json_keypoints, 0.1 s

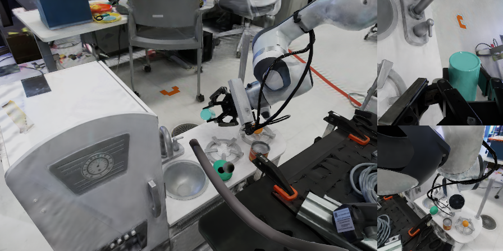R 690 19 133, 63 53 -58, 73 -13 67, 42. Camera 124 463 685, 65 -41 -64, -54 -84 0
{"arm": {"points": [615.4, -44.5, 202.4, 668.0, 22.5, 112.3, 713.0, 14.7, 154.0]}}

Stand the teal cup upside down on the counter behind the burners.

{"arm": {"points": [619.1, -33.3, 183.2, 696.9, 24.5, 111.5, 712.3, 11.4, 121.1]}}
